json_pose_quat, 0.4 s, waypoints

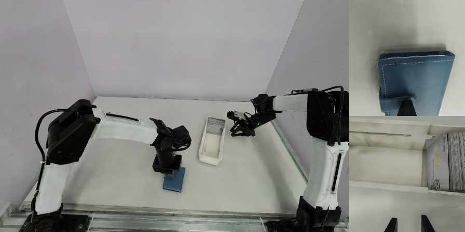R 410 -269 65, 10 65 -76, 98 -18 -3, 24. L 194 30 34, -2 -16 -99, -18 -97 16, 0. Camera -183 19 664, 76 0 -65, 2 -100 2
{"right": {"position": [0.410, -0.269, 0.065], "rotation": [0.233, -0.722, -0.598, -0.260], "gripper": 0.024}, "left": {"position": [0.194, 0.030, 0.034], "rotation": [0.080, 0.993, -0.090, -0.003], "gripper": 0.000}}

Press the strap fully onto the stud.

{"right": {"position": [0.450, -0.282, 0.069], "rotation": [0.227, -0.733, -0.564, -0.304], "gripper": 0.025}, "left": {"position": [0.192, 0.035, 0.030], "rotation": [0.070, 0.994, -0.090, -0.009]}}
